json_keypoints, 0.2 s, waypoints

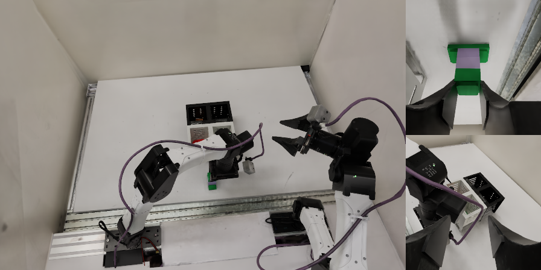R 183 -197 364, 61 79 -7, 78 -58 23, 51. L 187 -8 70, -1 3 -100, -100 -1 1, 31. Camera -184 49 966, 53 -3 -85, -10 -100 -2
{"right": {"points": [110.0, -291.8, 371.8, 154.9, -176.1, 355.6, 210.5, -217.2, 371.5]}, "left": {"points": [188.7, -11.9, 189.6, 161.9, -8.4, 70.0, 212.5, -7.7, 69.4]}}

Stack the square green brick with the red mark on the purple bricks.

{"right": {"points": [110.0, -291.8, 371.9, 154.4, -175.8, 355.4, 211.0, -217.6, 371.7]}, "left": {"points": [187.3, -10.2, 176.4, 164.1, -5.3, 57.1, 204.7, -4.8, 56.1]}}
